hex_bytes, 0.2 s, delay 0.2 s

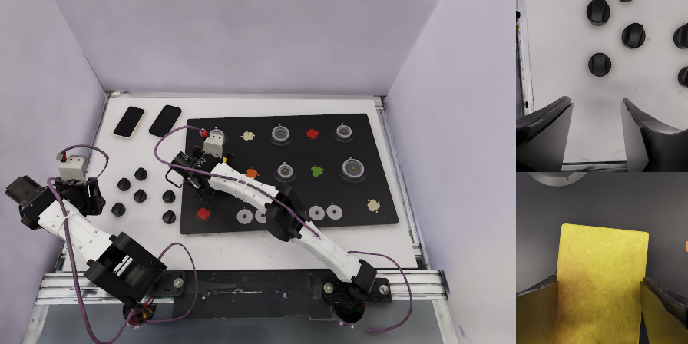R -120 924 541, 19 62 77, 97 0 -23, 71. L -447 820 371, 3 71 71, 100 -2 -2, 46. Camera 992, 2 87 50, 100 -2 0

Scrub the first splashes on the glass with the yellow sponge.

88E7F479A827822832A64800800800800800800763
